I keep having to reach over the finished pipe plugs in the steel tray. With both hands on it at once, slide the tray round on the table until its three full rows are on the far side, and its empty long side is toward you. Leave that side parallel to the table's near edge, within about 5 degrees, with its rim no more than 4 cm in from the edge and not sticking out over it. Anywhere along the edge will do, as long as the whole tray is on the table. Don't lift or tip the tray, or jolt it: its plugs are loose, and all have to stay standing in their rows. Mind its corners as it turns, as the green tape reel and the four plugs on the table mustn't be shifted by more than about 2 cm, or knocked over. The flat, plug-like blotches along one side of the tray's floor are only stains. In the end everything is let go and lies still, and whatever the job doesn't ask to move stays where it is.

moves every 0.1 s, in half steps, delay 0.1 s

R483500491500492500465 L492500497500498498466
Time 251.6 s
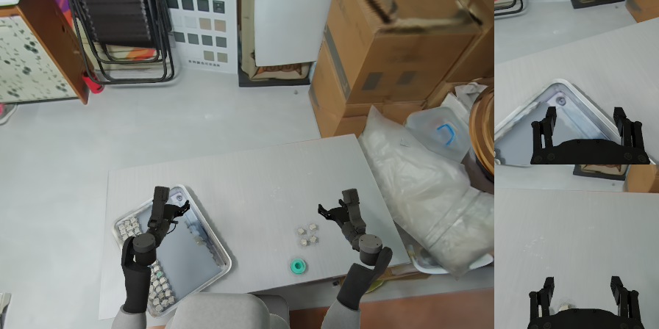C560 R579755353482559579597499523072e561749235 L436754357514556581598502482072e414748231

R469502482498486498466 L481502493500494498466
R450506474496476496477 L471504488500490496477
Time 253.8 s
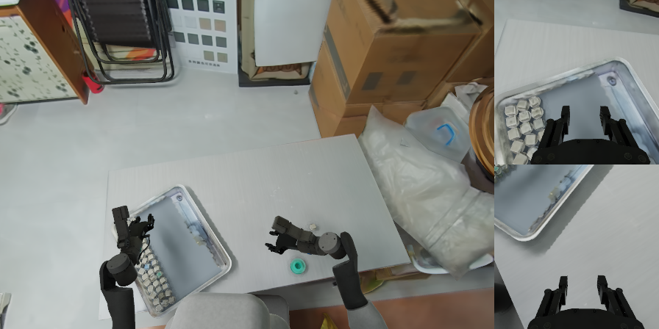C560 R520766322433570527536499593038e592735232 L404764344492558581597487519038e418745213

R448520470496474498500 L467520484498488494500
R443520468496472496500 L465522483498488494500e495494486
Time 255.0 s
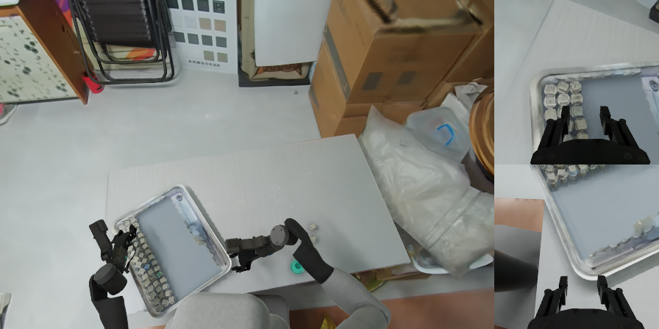C560 R487778303435574483479504598038e587733260 L385776336480561576589478541038e421743208

R448522472498474496500e467488563 L467524482498490496500
R446524472498474496500e465482567 L465522485500488496500e494496496
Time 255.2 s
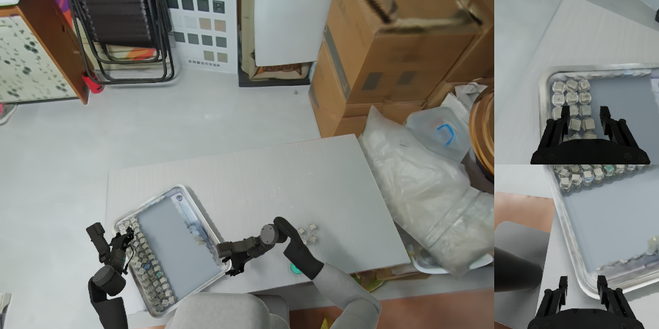C560 R481780299438574475470506595038e583733266 L382778334478562575587478544038e421743208

R452522471498474496500 L469522486500488496500
R473514484498484496500 L481516489498494498500
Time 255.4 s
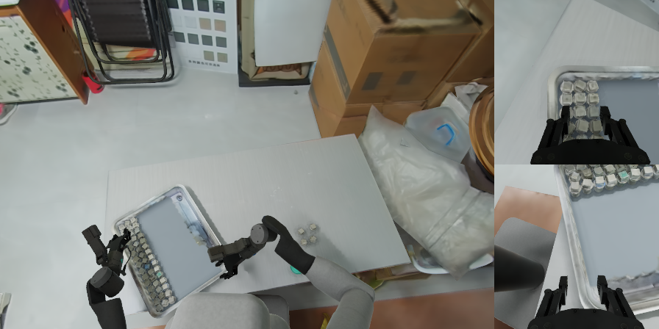C560 R475782296441575469461507592038e580732272 L379780333476562574584476548038e421743208

R477512488500488498500 L483512491498496498500
R475512488500488498500e483478539 L481512491498494498500
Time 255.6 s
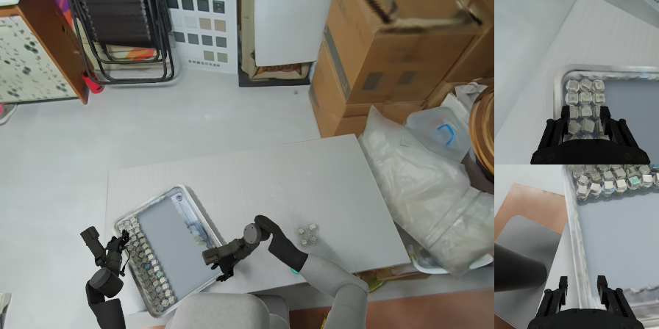C560 R473784295443575466456508589038e576731275 L377782332475563574583476549038e421743208

R475512484498488498500e483474543 L481512491
R485512493500490496500 L486508495500496498500
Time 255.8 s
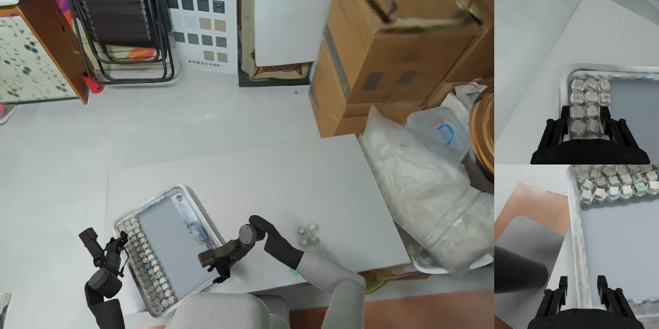C560 R470784293445575463452509587038e574730278 L375783331474564573583476551038e421743208

R485510491500492498500 L488508495
R485506491500492500500 L490506497500496498500e490496495
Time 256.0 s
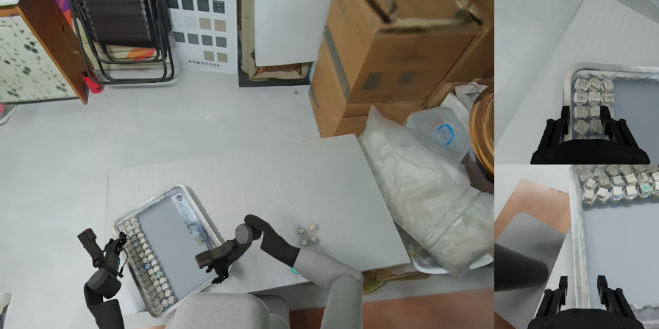C560 R468786292447575461450509586038e573729281 L374784331474564572582475552038e421743208

R489506493500494500500e492480527 L492504497e488494495
R492506495500494498500e492474529 L494506494
